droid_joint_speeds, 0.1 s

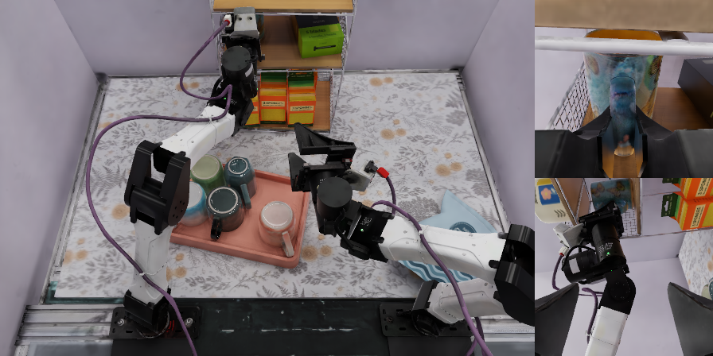R joints 60 74 42 28 54 100, 295 -23 289, 99 11 -3, -4 11 -99, 90. L joints -27 122 99 36 -26 4, 604 91 320, 98 1 20, 0 -100 3, 15. Camera -185 26 975, 50 2 -86, 0 -100 -3

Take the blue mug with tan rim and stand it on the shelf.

[0.00, 0.00, 0.00, 0.00, 0.00, 0.00, 0.00, 0.00, 0.00, -0.02, 0.01, 0.01, 0.00, 1.00]
